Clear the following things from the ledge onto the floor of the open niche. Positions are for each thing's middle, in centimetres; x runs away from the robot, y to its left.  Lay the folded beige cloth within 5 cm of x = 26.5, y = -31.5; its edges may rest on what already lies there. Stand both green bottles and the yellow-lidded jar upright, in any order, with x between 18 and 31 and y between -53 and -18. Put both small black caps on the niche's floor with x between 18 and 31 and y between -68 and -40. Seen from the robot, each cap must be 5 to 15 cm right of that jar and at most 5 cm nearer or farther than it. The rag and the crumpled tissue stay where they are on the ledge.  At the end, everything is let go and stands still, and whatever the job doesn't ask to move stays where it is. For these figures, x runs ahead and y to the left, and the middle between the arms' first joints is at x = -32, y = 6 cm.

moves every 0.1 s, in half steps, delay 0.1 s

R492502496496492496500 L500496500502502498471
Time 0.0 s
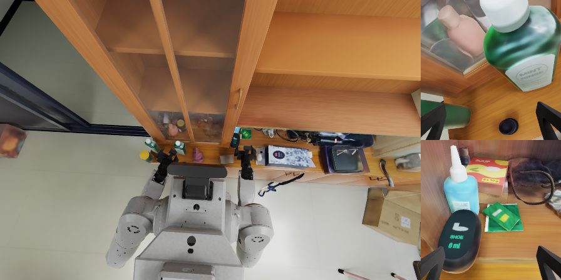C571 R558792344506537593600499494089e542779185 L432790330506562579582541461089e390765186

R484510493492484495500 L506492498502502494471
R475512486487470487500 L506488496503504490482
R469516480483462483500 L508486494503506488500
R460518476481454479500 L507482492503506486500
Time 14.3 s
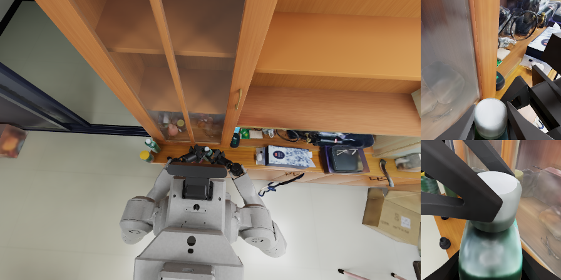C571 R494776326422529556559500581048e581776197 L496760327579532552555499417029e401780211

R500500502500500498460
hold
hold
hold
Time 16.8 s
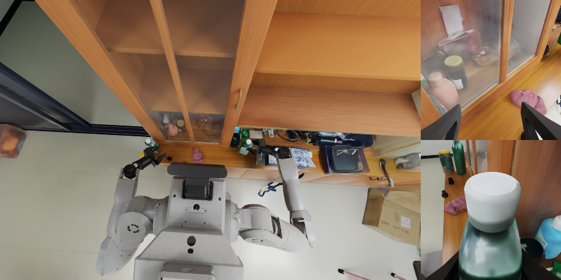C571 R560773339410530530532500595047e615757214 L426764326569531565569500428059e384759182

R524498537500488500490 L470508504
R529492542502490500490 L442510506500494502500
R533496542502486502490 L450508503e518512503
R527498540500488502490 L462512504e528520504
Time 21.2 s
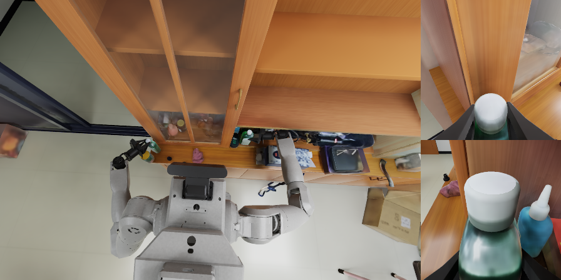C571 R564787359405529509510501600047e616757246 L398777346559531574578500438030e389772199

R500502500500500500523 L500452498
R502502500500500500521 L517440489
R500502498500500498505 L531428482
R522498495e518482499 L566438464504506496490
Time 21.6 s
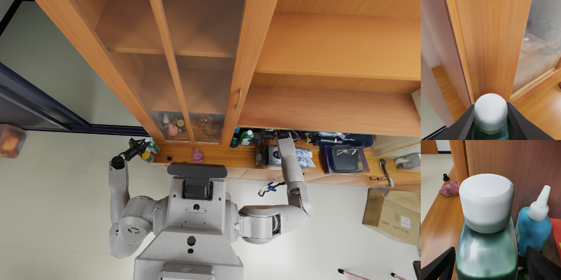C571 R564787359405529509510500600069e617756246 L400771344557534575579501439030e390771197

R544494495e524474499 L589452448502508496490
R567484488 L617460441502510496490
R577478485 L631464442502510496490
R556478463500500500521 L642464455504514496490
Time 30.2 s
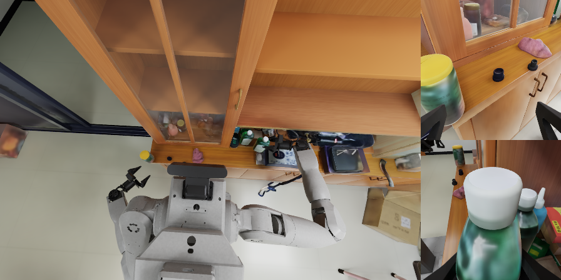C571 R584771342407531521522500598048e633735224 L389798300563526573576499435088e416765172

R527524554500500502490 L451516515500498502500e501532542
R528540564 L418538531502494498500
R518548565e466550568 L418544541500494500500
R508540564e466546560 L444530541500496502500
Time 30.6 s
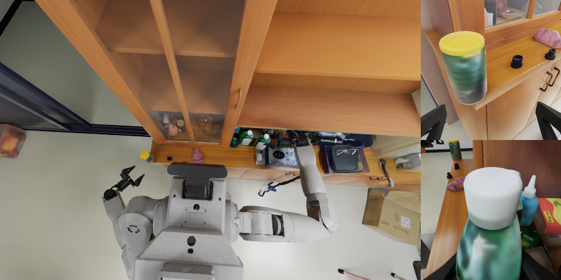C571 R588779349407532519521501598048e630741231 L377804304561527575578498437088e413769179

R501520542e478528539 L482518541
R501496520 L504518540
R506484506 L511512523
R512484507 L507504510
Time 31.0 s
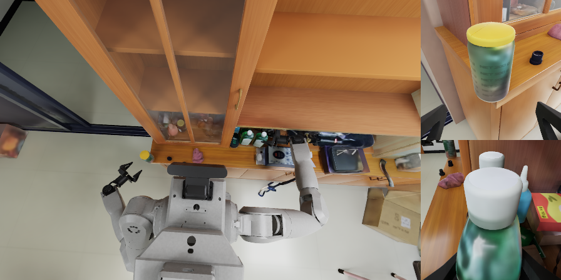C571 R586783354407530519521500598048e626746237 L376806311560526575578500438088e409772185

R508486507
R506490506 L494502498
R506492504 L496504498
R506494504
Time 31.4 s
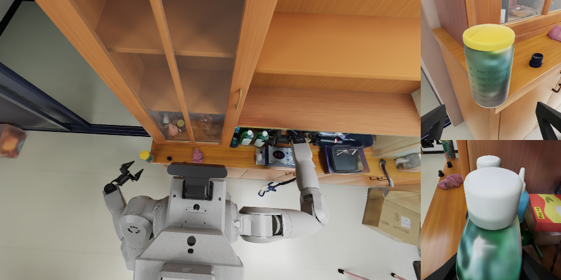C571 R587782354407530520521500598048e627746237 L377806311560526575578500438088e410773186

R504496502
hold
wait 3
R491514509 L511506515
R483526515 L524514531
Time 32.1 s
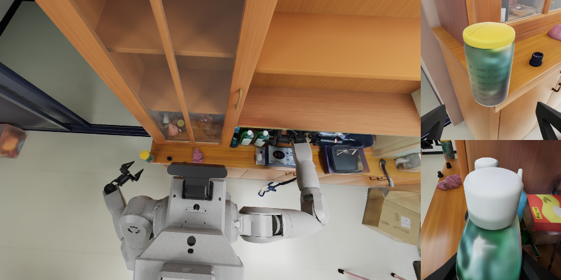C571 R587782355407530521522501598048e626746238 L376807311560527576579500438088e410773187

R483530515 L535520546
R483524511 L548520559
R492522504 L544516557
R496520502 L539514554
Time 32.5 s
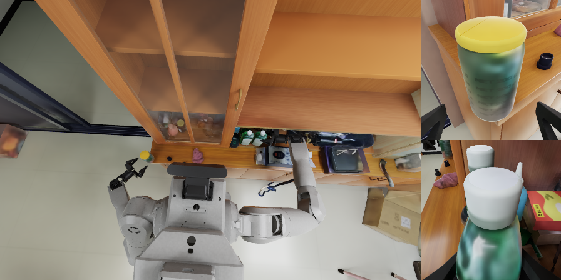C571 R584787357407529520521501598048e624749240 L383811321560527576578501438088e411776191

R500510504 L531510540
R498506502 L522506529
R498506500 L515504519
R498506500e506492502 L513506515
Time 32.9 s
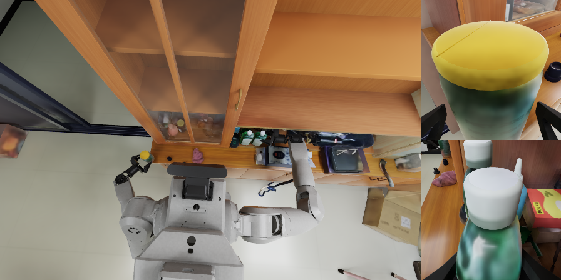C571 R585788357407529521522501598048e623749240 L388813327560527575578501438088e413778195

R496506500e506492502 L509502509500500498460
R498504500 L504500504500500498460
R500506498 L504498504502500498460
R500504498 L504500502502500500460
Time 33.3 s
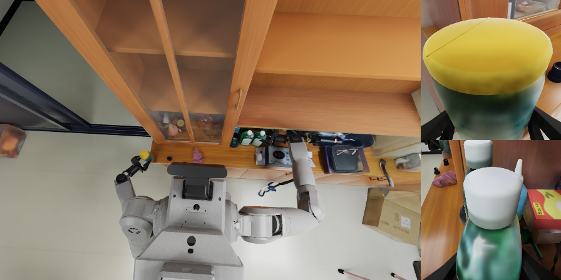C571 R584788357407529520521500598048e624749241 L388813328559527576579501438067e413779196

R500504498 L504500502500500500460
R500504498 L504500502500500498460
R500504498
R500504498
R500504498
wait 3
R500502500500500500522
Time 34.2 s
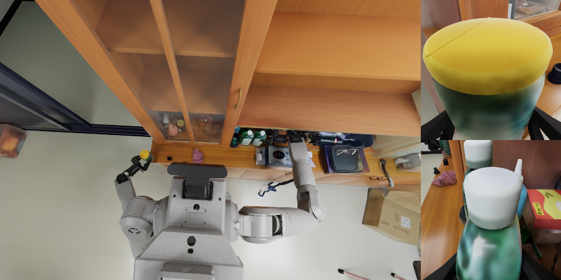C571 R585788357407529521522500598048e624748241 L388813328559526576579500438067e413779196

R500502500500500500522
R500502500500500500521
R500504498498498500505
R524496493
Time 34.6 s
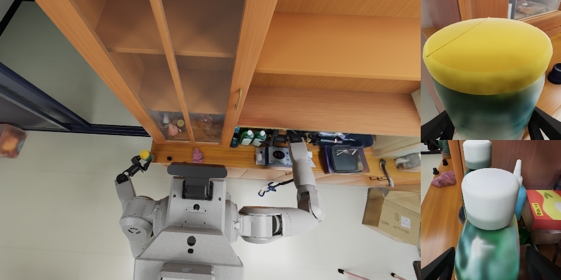C571 R584787357407529521522500598069e625748240 L388813328559526576579500438067e413779196

R545490489
R567488480
R576486471
R553496443
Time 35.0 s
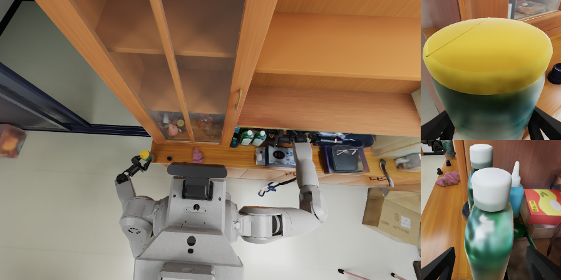C571 R594784355406528520521499598069e627744238 L388813328559526576579500438067e413779196

R527504424e540444435
R488514409496498494500e541436423
R464518402496496492500
R422516411499494488500e532440428
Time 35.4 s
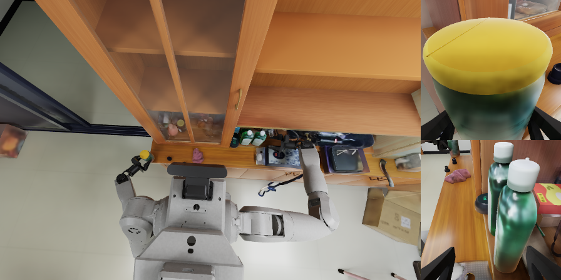C571 R597784343407530521522499598069e633736229 L388813328559526576579500438067e413779196

R384520411499492482500e526442436
R345526419497488478500e517460451
R321528429497486476500e506482470
R318522447499484478500
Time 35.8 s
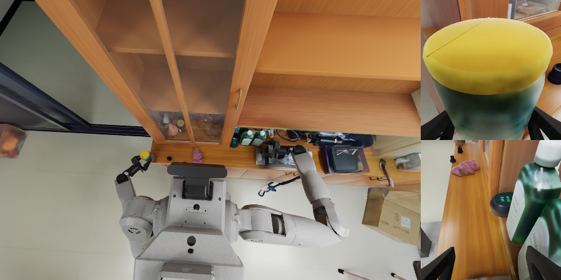C571 R575787332411542517517496598069e635731222 L388813328559526576579500438067e413779196

R342516474499486482500
R360506503503490482500
R361498515505490482500
R357496515505490482500
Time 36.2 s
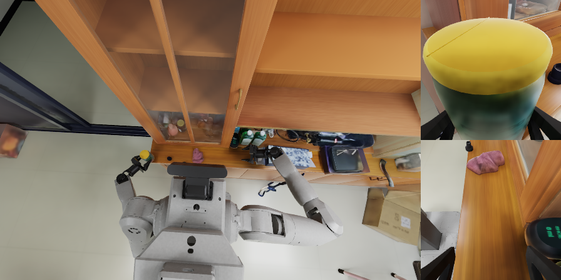C571 R546793328417555509508496600069e631739225 L388813328559526576579500438067e413779196

R355502513505490482500
R354500511505490482500e432588560
R403492512505492490500e451560543
R400492510503492488500
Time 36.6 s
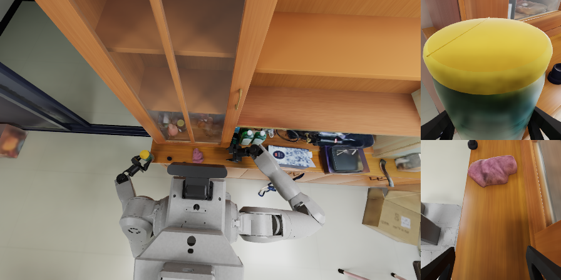C571 R520794328424564505502494600069e621752234 L388813328559526576579500438067e413779196

R392504505503490480500
R412500505503492486500
R396488504503490490500
R438496506501496488500
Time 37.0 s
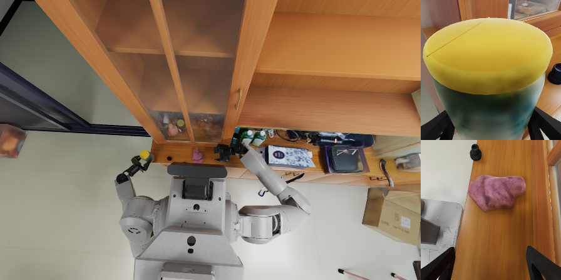C571 R504796327432573502496494600069e611761245 L388813328559526576579500438067e413779196

R412504501503492482500
R384504499502488474500
R355506485502482466500
R341496490504480462500e375526646
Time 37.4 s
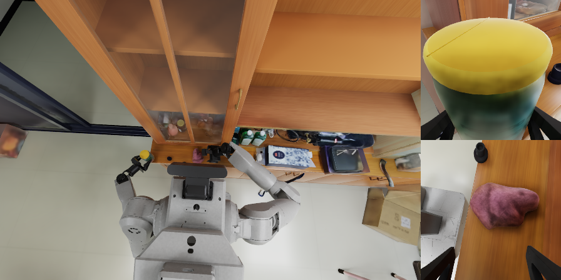C571 R487801324444583496488496599069e600766258 L388813328559526576579500438067e413779196

R341498488507478455500e362512663
R335500484507478451500e340502668
R348510479505478456500e333514624
R361518483506482462500e333520588
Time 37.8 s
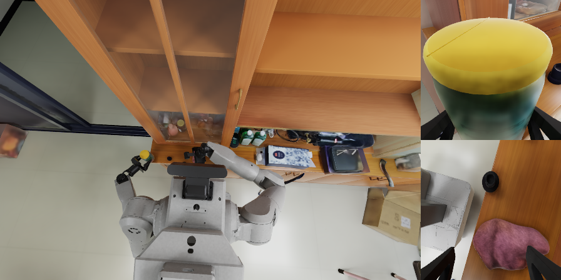C571 R468802321464593493477499597069e583769275 L388813328559526576579500438067e413779196

R391530487504488472500e365524548
R415544483503492482500e395524518
R445532485499494490500e436518504
R477512491
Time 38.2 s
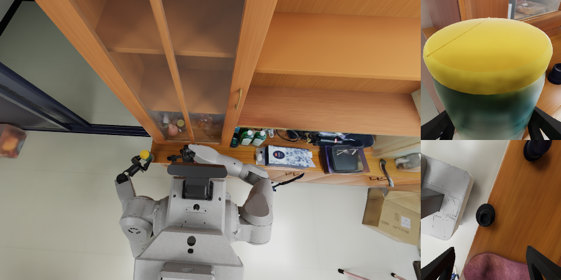C571 R452808319476597493471500596069e566772282 L388813328559526576579500438067e413779196

R504502502
R506500506
hold
hold
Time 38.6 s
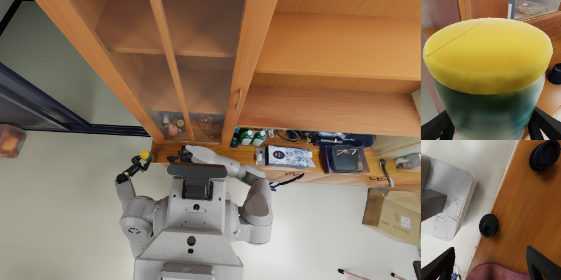C571 R453808319477597492471501596069e564773282 L388813328560526576579500438067e413779196

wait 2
R496516500
R494534498
R492546496
R489552489e479528457
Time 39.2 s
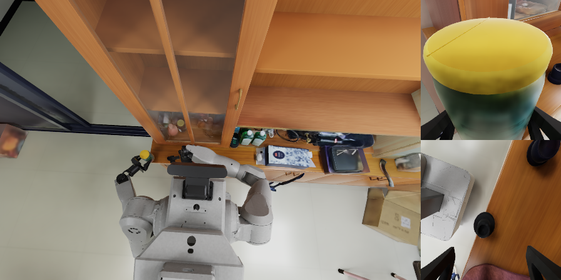C571 R453813321477597494472500596069e563775279 L388813328560526576579500438067e413779196

R487542489e475526457
R485536487
R489528487
R492522495
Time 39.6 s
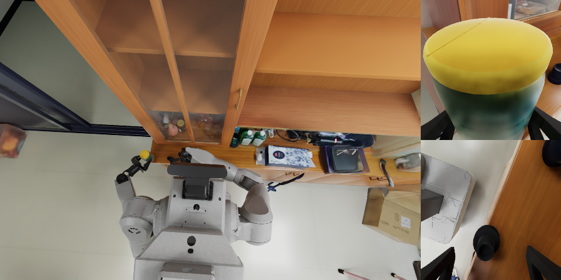C571 R451820319478597493472500596069e560778274 L388813328560526576579500438067e413779196

R494512496500500502460e489512479
R496506496500500502460e491510483
R496504492498500500460
R497502490498500500473
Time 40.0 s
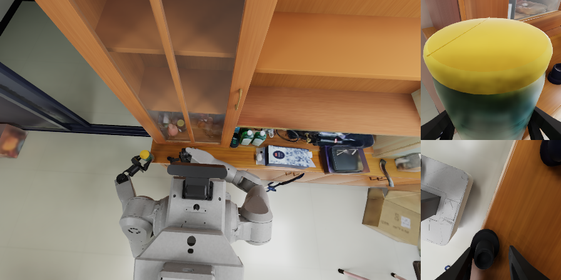C571 R451822320477597494472499596023e559779272 L388813328560526576579500438067e413779196

R498500496500500500486
R498500496500500500487
R498500498500500500487
hold
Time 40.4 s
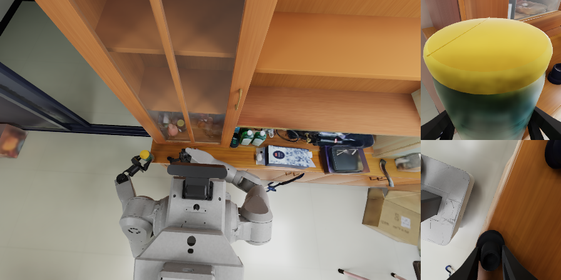C571 R451822319477597494472500596023e559779272 L388813328560526576579500438067e413779196

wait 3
R500476500
R500452500
R514436505500502502490
R527430516504506502490
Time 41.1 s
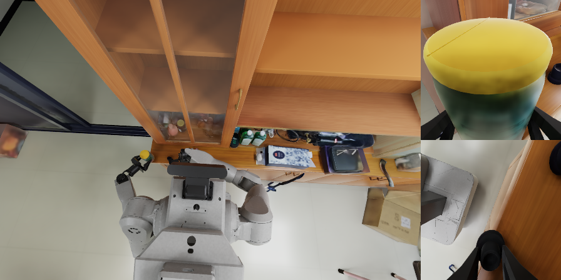C571 R450815317476597492472501596023e561778273 L388813328560526576579500438067e413779196

R561446518504514504490e549496483
R589468519506520504490e567502456
R619484513504528506490
R634492500502528506490
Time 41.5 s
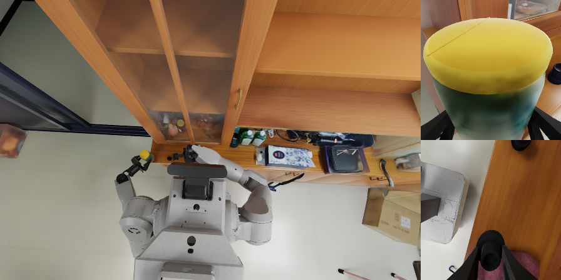C571 R464805322472596500484495599023e570777268 L388813328560526576579500438067e413779196

R647488505504532506490
R649486509504532506490
R646488503504534506490e569498378
R646488497502534508490e556496370
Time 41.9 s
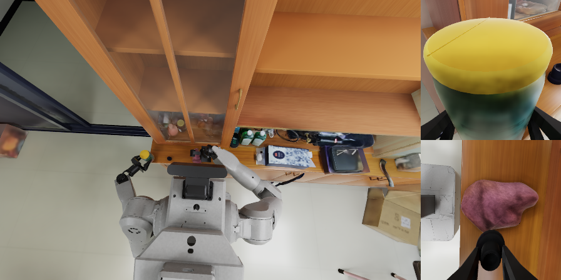C571 R491801326468594510506491599023e586777251 L388813328560526576579500438067e413779196

R654488501504536508490e546494365
R665484504507538510490e537492357
R681484505507542510490e527490352
R695486506507546510490e515490351
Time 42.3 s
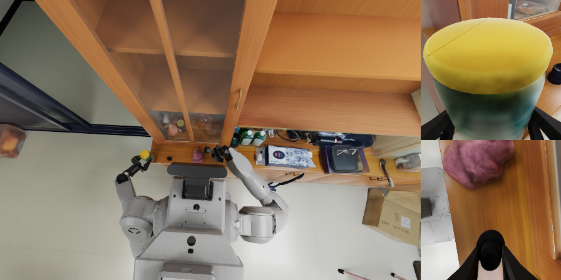C571 R512797329466592520525489596023e591776234 L389813328560526576579500438067e413779196

R705486505507548512490e499492352
R715484507509552511490e485494357
R721486506509554513490e472498367
R721488504509554513490e459502386
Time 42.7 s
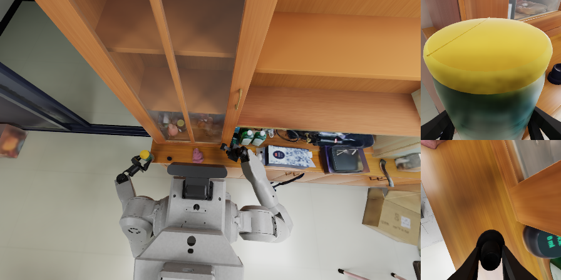C571 R538794333467589531546486588023e591776218 L389813328560526576579500438067e413779196

R717492503509554513490e450506407
R702496502507552514490e448510435
R681504503505548514490e450514463
R651506505505540512490
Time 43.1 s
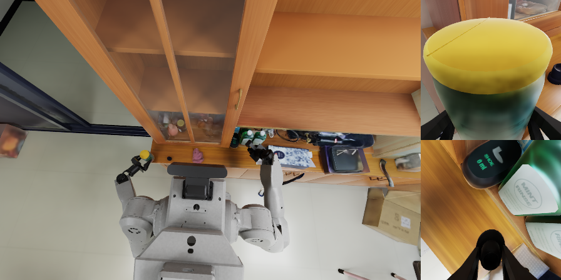C571 R577791334474585547573486567023e584777207 L389813328560526576579500438067e413779196

R627504510507534512490
R631500514509534509490
R630498526506534508490
R618498537507532510490e484518561
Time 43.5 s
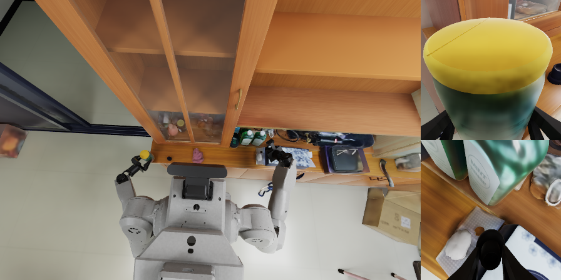C571 R603791336481581556588488547023e579779210 L389813328560526576579500438067e413779196

R584496555506522508490e491518577
R556496567506514506490
R523498579
R519496587
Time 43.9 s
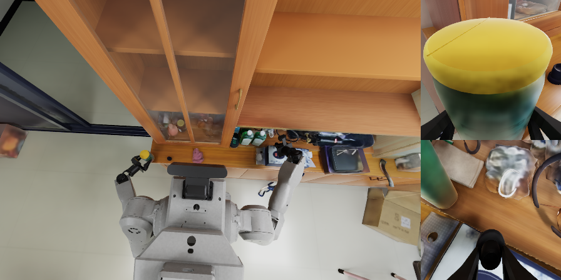C571 R615793348483579560593492537023e579782222 L389813328560526576579500438067e413779196

R515496573
R516500557e494504564
R510502527e488504537
R505500512
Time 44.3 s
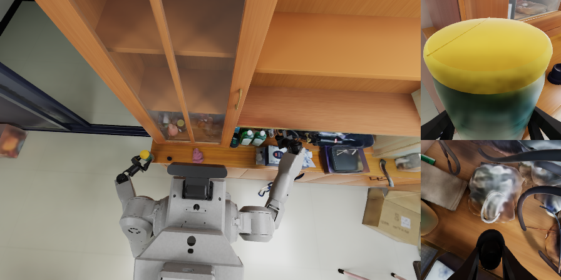C571 R618793359485579560593490536023e580782232 L389813328560526576579500438067e413779196

hold
hold
hold
R498520500490498499490
R498540502480498495490
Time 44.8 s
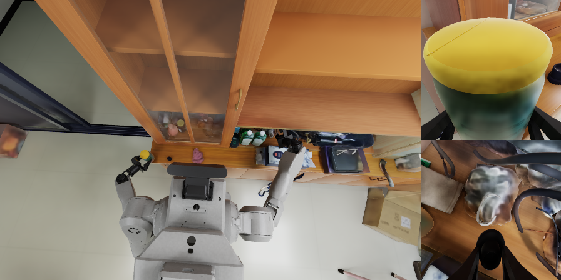C571 R617794359484579559593492537023e581781234 L389813328560526576579500438067e413779196

R498560504470498494490
R510560505469498492490e526486534
R520544507473492490490e529484540
R523530509477488491490
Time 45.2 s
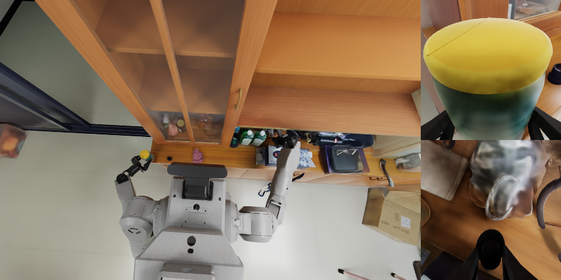C571 R617807359487591540591495541023e586779238 L389813328560526576579500438067e413779196

R520518505482480493490
R538504502483480489490
R548498501485480489490
R540498504485478489490
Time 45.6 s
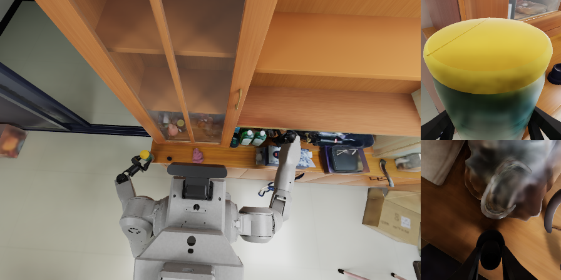C571 R620811359486596526584498555023e594774243 L389813328560526576579500438067e413779196

R536502502487478491490
R536502502485478491490
R532504500488482493490
R526504502490484493490
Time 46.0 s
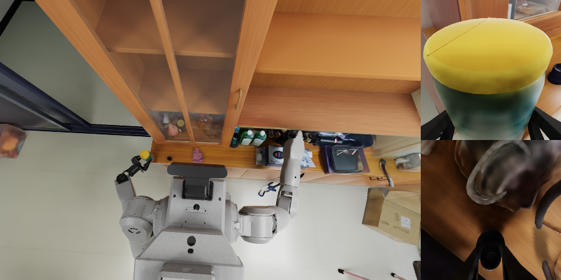C571 R624813359487598514574500567023e602768246 L389813328560526576579500438067e413779196

R520508503496492494490e534474506
R514512503e530478498
R512506499
R514500497
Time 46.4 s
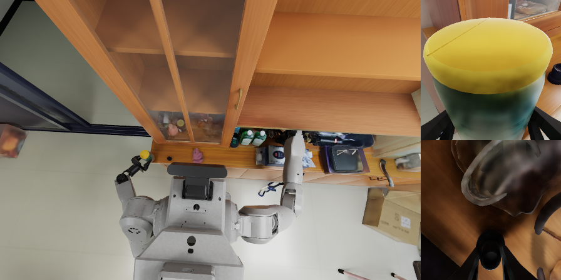C571 R627814359489599512571499571023e606765248 L389813328560526576579500438067e413779196

R506498500
hold
hold
R502500500500500500518
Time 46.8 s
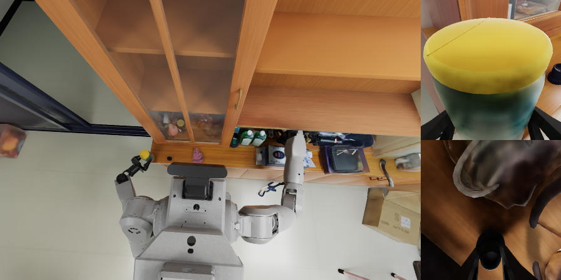C571 R627814359489599512571499570023e607764248 L389813328560526576579500438067e413779196

R502500500498500500518
R502500500498500500515
hold
R498480502e518486495
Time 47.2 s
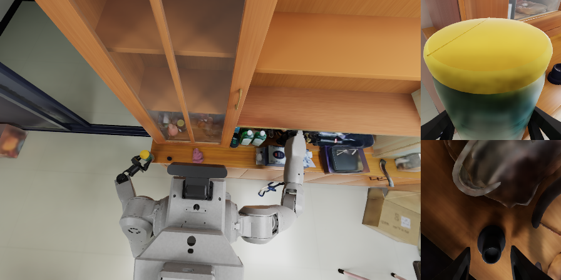C571 R627814359489599511571500570039e608764248 L389813328560526576579500438067e413779196

R498460500502502500500e530478492
R498462500506508502500
R498472502510514503500
R476494497516526507500
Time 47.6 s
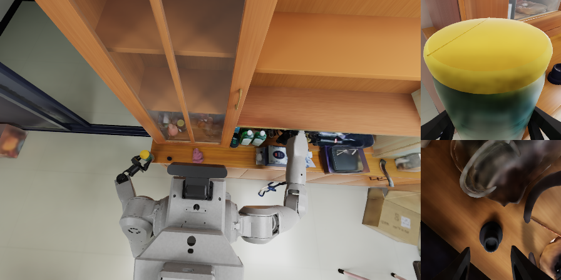C571 R628806361489598517575497566039e608764245 L389813328560526576579500438067e413779196

R452508495521532513500
R439514492521534517500
R443510493521532517500
R460482494527524514500
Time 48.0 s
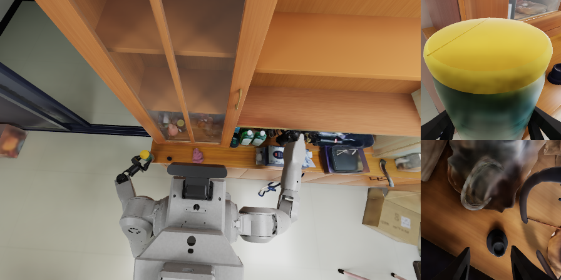C571 R621806360488593534589495545039e598772239 L389813328560526576579500438067e413779196

R474458494533514512500e410550473
R483448489533506508500e418542477
R485444487533504508500
R482458465522502505500
